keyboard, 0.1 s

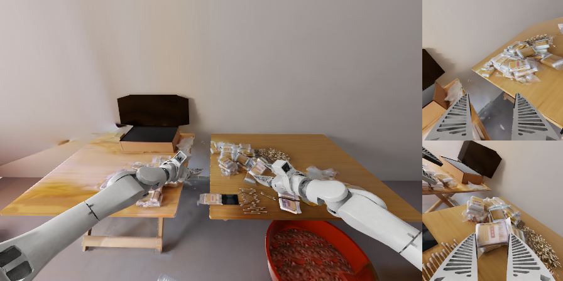R 233 522 619, -35 42 84, 75 -40 52, 67. L -86 513 674, 37 42 83, 73 42 -54, 94. Base. Camera 634, 0 50 87, 100 0 0

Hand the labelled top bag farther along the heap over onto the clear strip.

R> d5 f3 k1 e2 j1 x19 L> a4 w3 k1 q2 l1 z2
